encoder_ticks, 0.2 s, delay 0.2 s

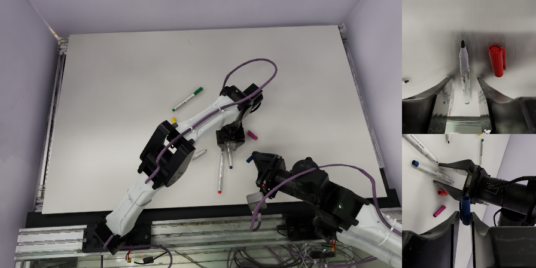R joints 48 36 16 -10 -7 -86, 193 -112 134, 49 72 -49, 39 32 86, 13. L joints -49 142 121 -70 0 -49, 274 -53 13, -3 1 -100, 1 -100 -1, 36. Camera -9 60 884, 36 -2 -93, -5 -100 1
2595,2459,2235,1938,1971,1074,13,1494,3667,3422,1253,2052,1488,36

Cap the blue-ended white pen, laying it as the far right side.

2595,2459,2235,1938,1971,1074,0,1493,3664,3417,1260,2048,1485,0
